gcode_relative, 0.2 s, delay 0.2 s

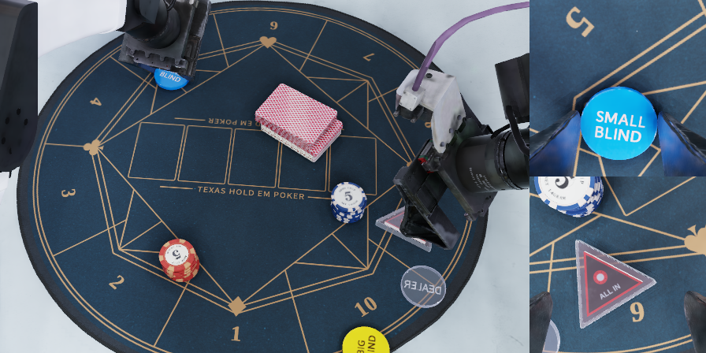R 307 -151 56, 35 59 -72, 86 -52 0, 86. L 534 168 18, 55 -14 -82, -25 -97 -1, 49. Camera -127 16 731, 56 2 -83, 4 -100 0

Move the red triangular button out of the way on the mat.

T1 G91 G1 X0.9 Y-0.3 Z-5.9 A0.1 B-0.2 C0.0 S85.8
T2 G91 G1 X0.0 Y0.0 Z0.0 A0.0 B0.0 C0.0 S7.4
